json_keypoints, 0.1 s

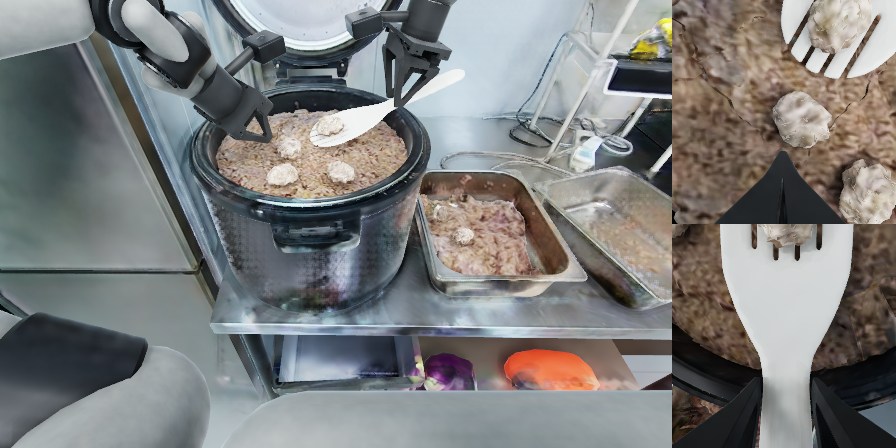R 591 -39 332, -5 23 -97, 97 24 0, 32. L 522 168 300, 40 -41 -82, -72 -69 0, 0. Base. Camera 65 61 571, 70 0 -71, 0 -100 0
{"right": {"points": [597.0, -66.8, 448.9, 565.4, -44.9, 332.3, 615.8, -32.5, 332.6]}, "left": {"points": [474.2, 217.6, 397.9, 514.7, 161.3, 299.5, 529.1, 175.2, 299.5]}, "base": [0.0, 0.0, 0.000]}

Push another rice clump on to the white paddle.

{"right": {"points": [594.7, -51.2, 441.8, 569.1, -32.8, 324.3, 608.4, -22.2, 324.4]}, "left": {"points": [473.6, 219.0, 376.1, 513.2, 162.6, 277.3, 527.6, 176.5, 277.2]}, "base": [0.0, 0.0, 0.002]}
